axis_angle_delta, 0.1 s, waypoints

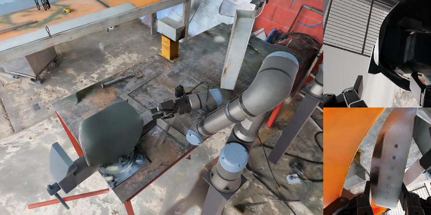R 593 -346 590, 25 53 -81, -84 54 10, 38. L 342 678 325, 43 90 -12, 23 -23 -95, 68. Camera -215 1074 1085, 54 -43 -72, -64 -77 -2

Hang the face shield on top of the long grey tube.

right position: -0.5 1.2 3.3; rotation: 0.23 0.44 -0.87 8.0; gripper: 0.0
left position: 0.0 0.0 0.0; rotation: -0.66 -0.42 -0.62 0.1; gripper: 6.8
